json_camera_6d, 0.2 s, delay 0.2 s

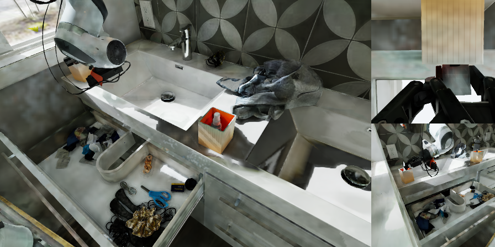R -443 -268 789, -73 -19 66, -63 57 -53, 36. Camera 444, -5 -71 -71
{"arm": {"position": [-0.443, -0.268, 0.789], "rotation": [0.276, 0.795, 0.540, -0.627, 0.575, -0.526], "gripper": 0.036}}

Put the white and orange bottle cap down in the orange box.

{"arm": {"position": [-0.443, -0.268, 0.789], "rotation": [0.276, 0.795, 0.540, -0.627, 0.575, -0.526], "gripper": 0.054}}
